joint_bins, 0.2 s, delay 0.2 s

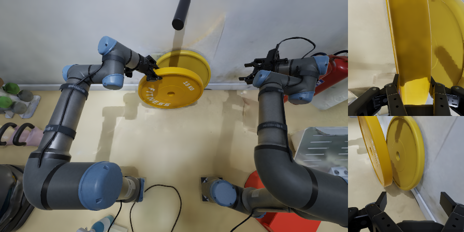R joints -108 -101 -87 -65 141 -78, 605 -426 413, 41 68 -60, 89 -44 12, 88. L joints -89 -96 -86 -73 54 -96, 595 28 405, 22 -58 -78, 98 10 20, 48. Camera 73 -65 1026, 40 1 -92, 1 -100 -1

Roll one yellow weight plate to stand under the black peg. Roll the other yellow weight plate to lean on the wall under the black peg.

128 128 128 128 128 128 255 119 123 135 129 133 122 24
